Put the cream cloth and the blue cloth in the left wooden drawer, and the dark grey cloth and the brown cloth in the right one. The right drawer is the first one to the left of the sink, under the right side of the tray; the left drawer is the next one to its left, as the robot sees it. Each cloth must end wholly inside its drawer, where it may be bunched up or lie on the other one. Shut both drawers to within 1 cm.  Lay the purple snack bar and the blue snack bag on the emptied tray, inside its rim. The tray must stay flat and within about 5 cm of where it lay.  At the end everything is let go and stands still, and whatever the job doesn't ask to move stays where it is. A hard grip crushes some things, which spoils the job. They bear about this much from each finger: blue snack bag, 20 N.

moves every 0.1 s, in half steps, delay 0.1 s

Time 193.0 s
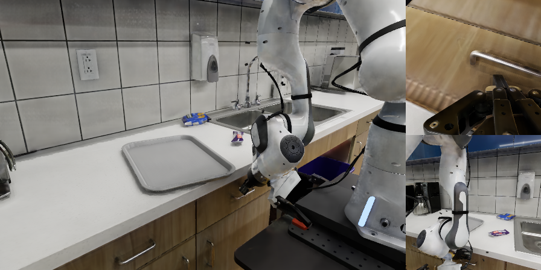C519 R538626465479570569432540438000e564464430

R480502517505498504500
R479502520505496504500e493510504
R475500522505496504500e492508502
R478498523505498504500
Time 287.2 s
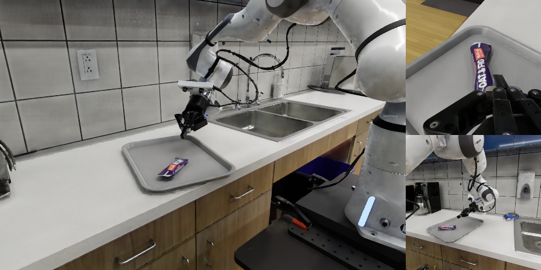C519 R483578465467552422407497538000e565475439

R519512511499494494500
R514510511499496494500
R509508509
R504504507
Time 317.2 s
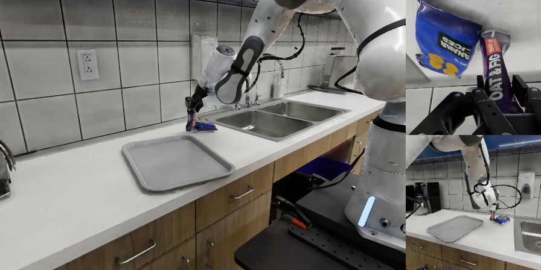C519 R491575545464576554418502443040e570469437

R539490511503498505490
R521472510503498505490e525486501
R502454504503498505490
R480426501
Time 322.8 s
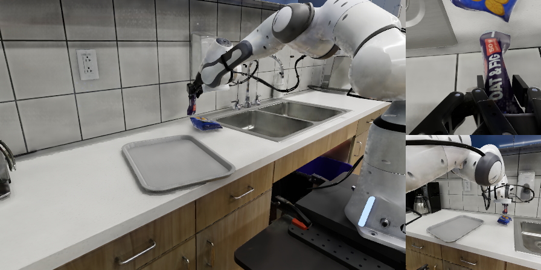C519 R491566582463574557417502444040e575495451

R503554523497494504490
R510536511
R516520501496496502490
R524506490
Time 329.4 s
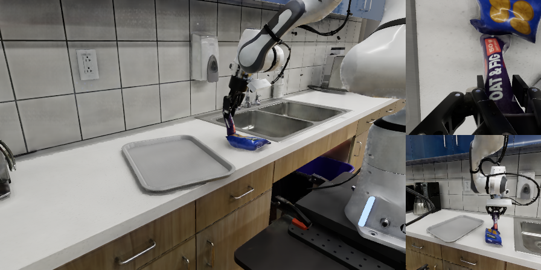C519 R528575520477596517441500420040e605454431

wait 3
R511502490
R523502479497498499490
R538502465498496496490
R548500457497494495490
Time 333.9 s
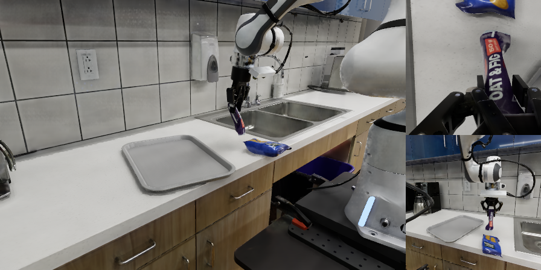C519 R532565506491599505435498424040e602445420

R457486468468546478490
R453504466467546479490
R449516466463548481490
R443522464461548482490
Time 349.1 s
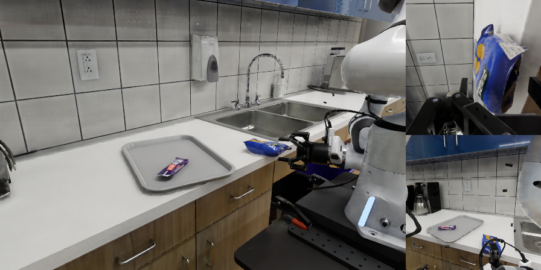C519 R569595480412506546506600497075e642473433

hold
R504496498
R504494498
R501494497
R501494497
R501494497
R501494497
R501494497
R501494497
R501494497
R501494497
R501496497
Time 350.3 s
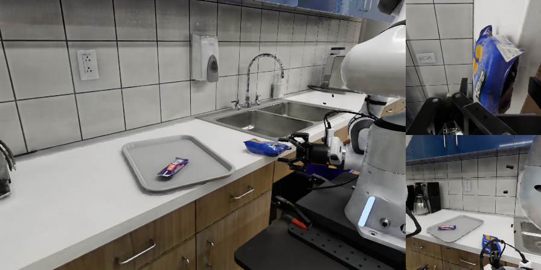C519 R569596480412506546506600498075e642474433

R501496497
hold
hold
hold
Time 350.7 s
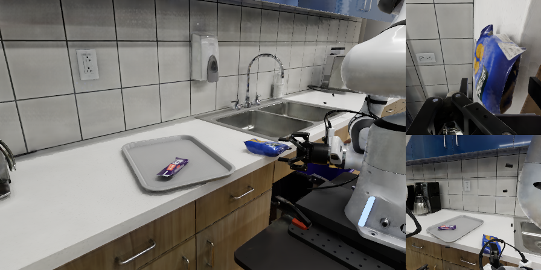C519 R569595480412506546506600498075e642473433

hold
hold
R495502503499500503478
R489502505500500504478
R486504507500500504482
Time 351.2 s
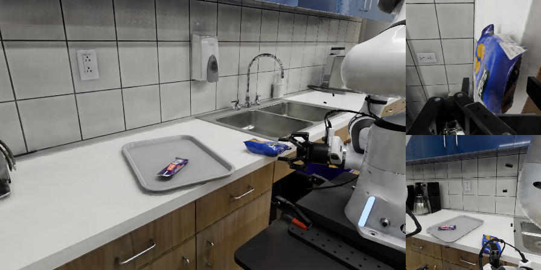C519 R569595480412506546505600498067e641473433

R482506509500500504492
R485508510
R488510508
R493510508
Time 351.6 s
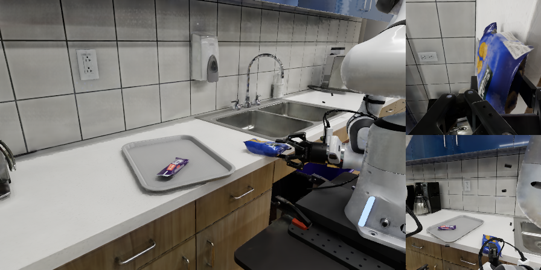C519 R568594480411505546505600498054e641473433

R496510509
R496510509
R496510509
R496510509
R497506508
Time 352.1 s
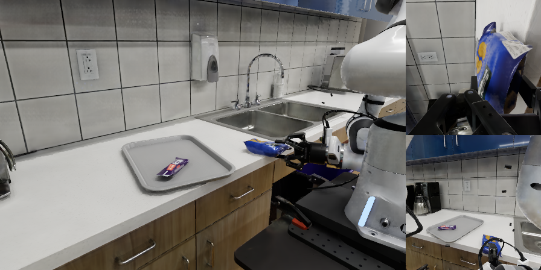C519 R567595480411505546504600498054e641474434

R498504505
R500500504
hold
R503498501
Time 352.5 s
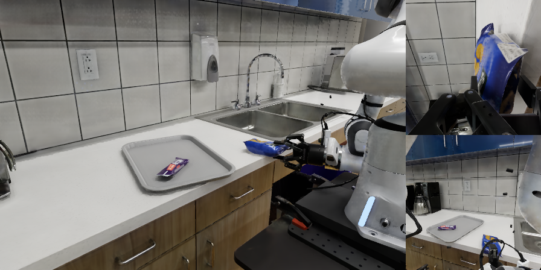C519 R566596481411504546503600498054e641475435

R504498498
hold
hold
R498498496
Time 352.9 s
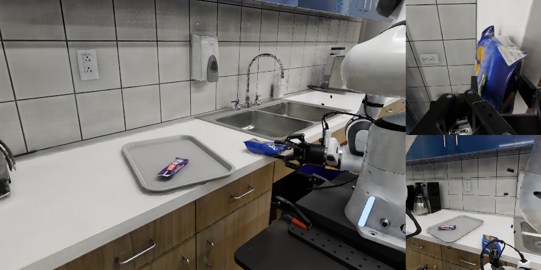C519 R567596481412503547503600498054e642476434

R498498496
R498500496
R498500496
R500500496
R500500496
R500500496
R500500496
hold
R501500497502500499494
R501500497502500499494
R502500499500500500494
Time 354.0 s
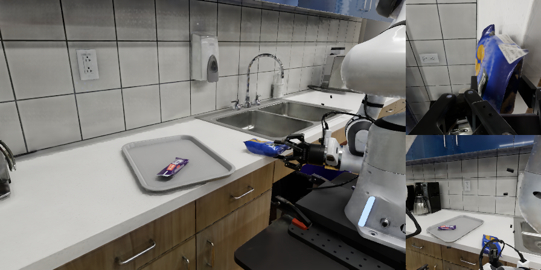C519 R567596481412503547503600498051e642476434

hold
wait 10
R500500500500500500495
R500500500500500500495
hold
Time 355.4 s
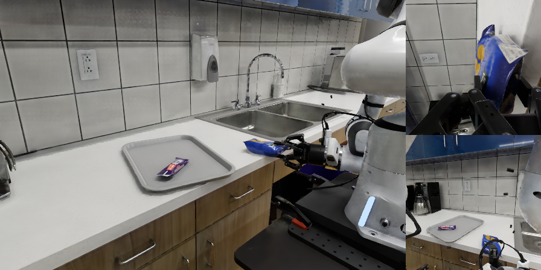C519 R567596481412503547503600499044e642476434

hold
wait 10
R500500500500500500495
R500500500500500500495
hold
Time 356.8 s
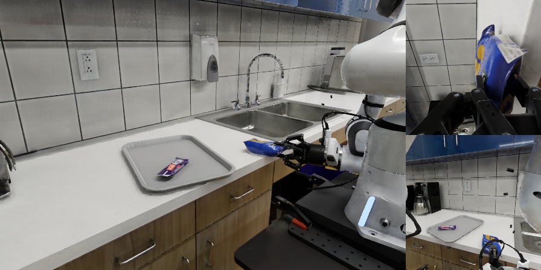C519 R567596481412503547503600499041e642476434

hold
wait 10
R500500500500500500505
R500500500500500500505
hold
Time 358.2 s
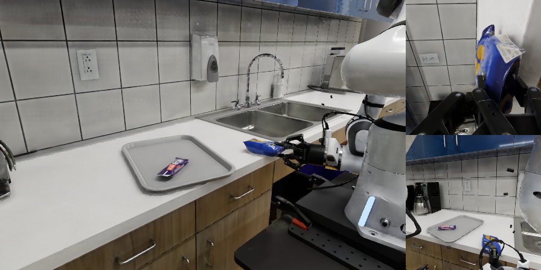C519 R567596481412503547503600499041e642476434

hold
hold
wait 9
R499500498500500500493
R499500498500500500493
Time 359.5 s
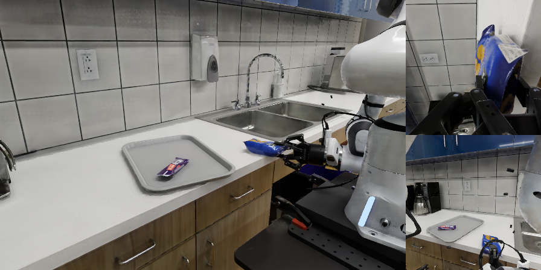C519 R567596481412503547503600498043e642476434

R499500498500500500495
R498500501
R498498501
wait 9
R501490502
R500482500
R500472500
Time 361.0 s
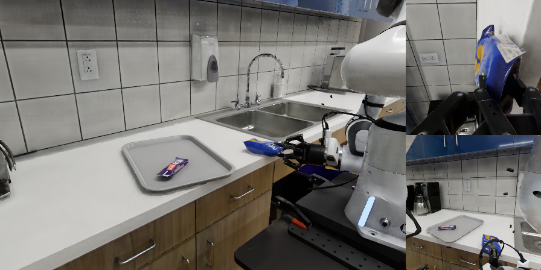C519 R567595481412503547503600499036e642475434

R498466501
R494466505
R488466508
R483472511
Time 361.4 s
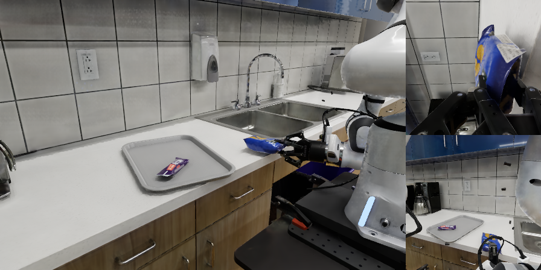C519 R567592480411503546504600500036e641472433

R481478512
R484484513
R484488513
R484488513
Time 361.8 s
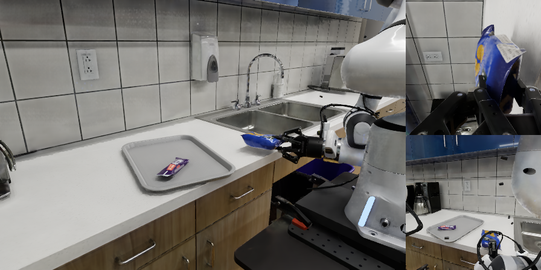C519 R564589482411503546503600500036e639469432

R484490513
R488492511
R494496510
R497500508
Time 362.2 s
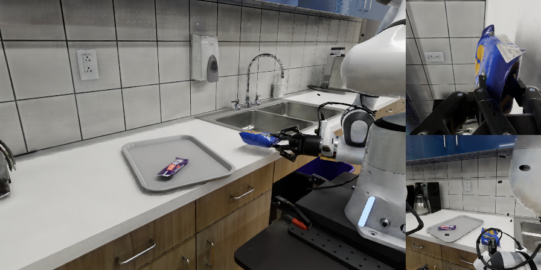C519 R562587482411502546503600500036e638468432

R499502507
R499502507
R499502507
R500502504
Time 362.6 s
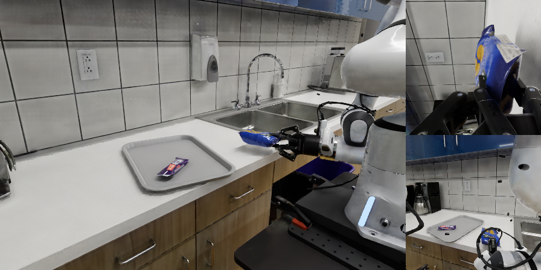C519 R562587483411502546502600500036e637468432

R499502503
hold
hold
hold
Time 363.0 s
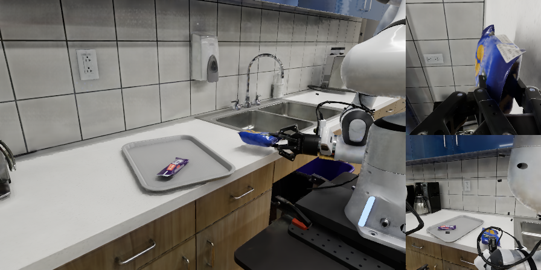C519 R562587483412503547503600499036e637468432

hold
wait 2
R496478502498498496500
R490456503495496491500
R473428505492494484500
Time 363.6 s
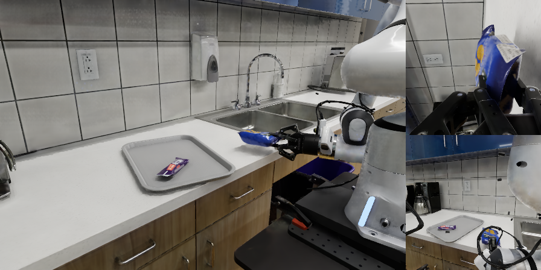C519 R562586484412504547503600498036e636466431

R457408504491492478500
R434418498492488475500
R417436491491486473500
R425458489494488479500
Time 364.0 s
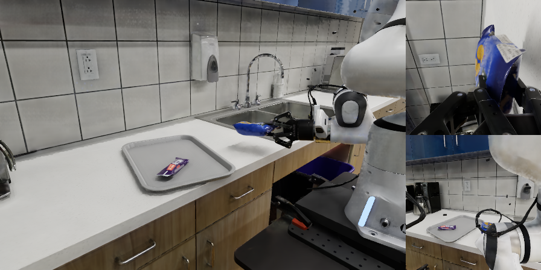C519 R556576486411513544511599494036e626454424

R420474489494490480500
R419484495494492483500
R429490498495494487500
R421490500495492487500
